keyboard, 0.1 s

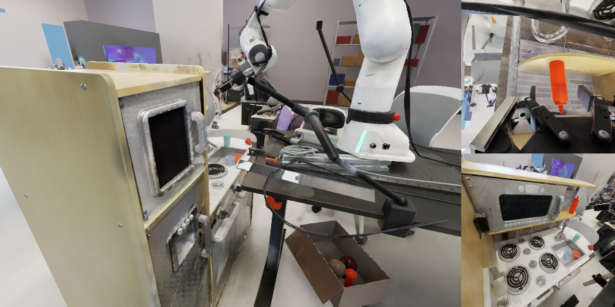R -75 148 1137, -83 55 6, -4 4 -100, 66. Camera 469, 0 40 92, 100 0 0

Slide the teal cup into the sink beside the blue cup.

> d3 x1
